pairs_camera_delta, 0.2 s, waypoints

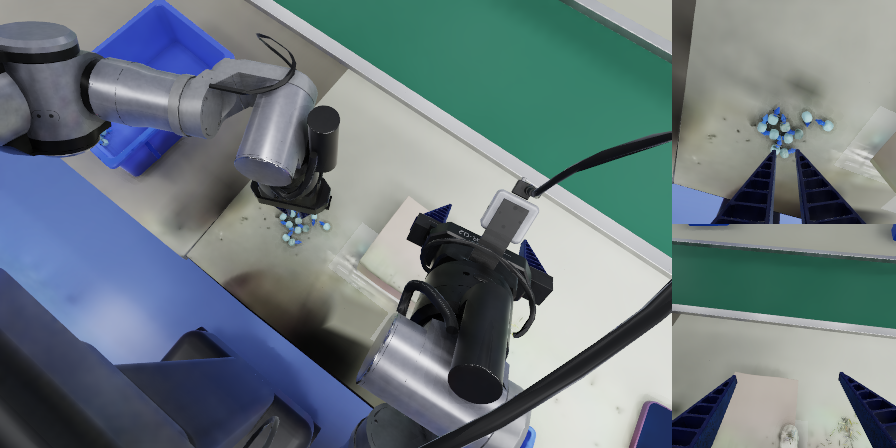R 197 3 564, 40 -50 76, 88 45 -17, 103. L -70 -20 748, -1 28 96, 98 21 -6, 21. Camera 772, 0 -28 -96

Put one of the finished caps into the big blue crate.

L: position x=-1 y=+1 z=+6 rotation rx=+0.1 ry=-0.2 rz=+0.0 grip=-1
